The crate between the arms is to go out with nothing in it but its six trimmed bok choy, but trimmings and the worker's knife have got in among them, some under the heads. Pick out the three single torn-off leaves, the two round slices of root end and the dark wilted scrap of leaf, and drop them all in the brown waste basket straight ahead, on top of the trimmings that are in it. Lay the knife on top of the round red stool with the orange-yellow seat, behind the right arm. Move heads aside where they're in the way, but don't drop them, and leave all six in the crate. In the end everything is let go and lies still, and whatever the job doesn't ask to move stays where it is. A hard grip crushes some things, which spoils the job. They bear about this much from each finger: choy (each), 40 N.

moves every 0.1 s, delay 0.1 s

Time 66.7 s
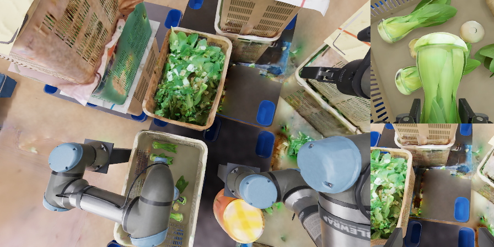C580 R591616304507588547598502483088 L467813177493596472418510556048

L499497516500508500490
L499499507500503500490
L499500502
hold
hold
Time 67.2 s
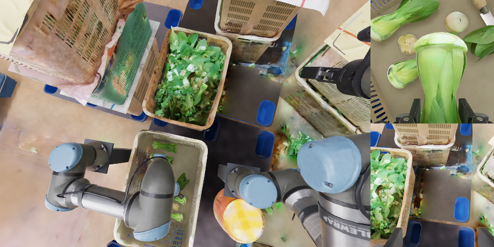C580 R591616304507588547598502483088 L466812181492596473422510562048

hold
L500502502501501500490
L501506508502505501490
L502511517503510501490
L502517525504515502490
L501520532504518503490
L501522536504521504490
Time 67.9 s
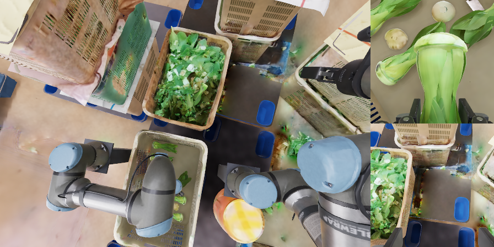C580 R591616304507588547598502483088 L467816188487597478431507572048

L500522539503522505490
L498522539503524506490
L497520538502523506490
L496517534501521506490
L495513529500518506490
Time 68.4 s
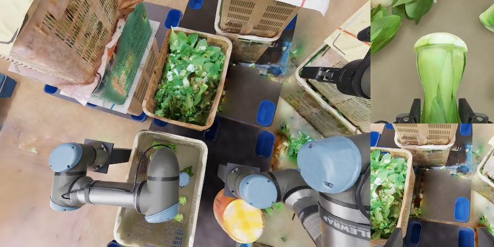C580 R591616304507588547598502483088 L467826206472596490463499593048

L495510522499514505490
L496506514499509504490
L498504507500504502490
L499502502
hold
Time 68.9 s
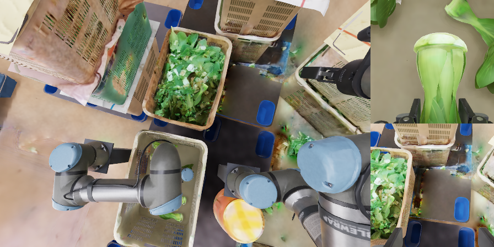C580 R591616304507588547598502483088 L466828212466594494476498597048

hold
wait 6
L500506500
L500512500
L500516500
L500516500
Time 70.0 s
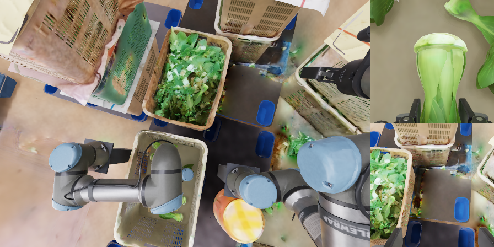C580 R591616304507588547598502483088 L466832212466594494476497597048

L500516500
L500516500
L500516500
L500513500
L500510500
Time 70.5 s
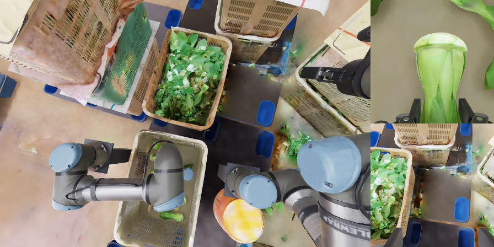C580 R591616304507588547598502483088 L466839212466594494476497597048

L500507500
L500505500500500500516
L500502500500500500516
L500500500500500500516
L500500500500500500511
